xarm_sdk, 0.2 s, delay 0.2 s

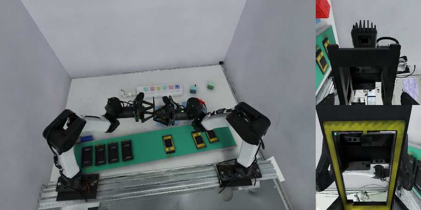R 245 -3 215, 0 100 -1, -1 -1 -100, 57. L 278 12 217, -1 -100 1, 0 1 100, 82. Camera -180 -6 967, 55 -1 -84, -6 -100 -3
right.set_servo_cartesian([245.3, -3.2, 215.2, -90.4, 0.6, 0.2])
right.set_gripper_position(511)
left.set_servo_cartesian([277.6, 12.3, 216.8, 89.5, -0.1, -0.3])
left.set_gripper_position(740)

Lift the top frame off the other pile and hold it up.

right.set_servo_cartesian([245.3, -3.3, 215.0, -90.5, 0.6, 0.2])
right.set_gripper_position(373)
left.set_servo_cartesian([277.5, 12.3, 216.9, 89.5, 0.0, -0.3])
left.set_gripper_position(384)
